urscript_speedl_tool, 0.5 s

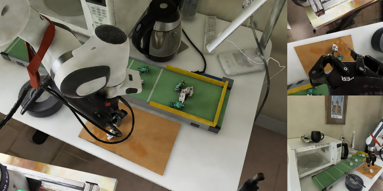R -120 725 361, -15 98 -10, -79 -6 61, 66. Camera 818, 0 85 53, 100 0 0

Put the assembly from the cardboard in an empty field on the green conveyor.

speedl(in_tool([-0.005, -0.034, -0.002, -0.01, -0.01, 0.02]), a=5)
rq_move(64)
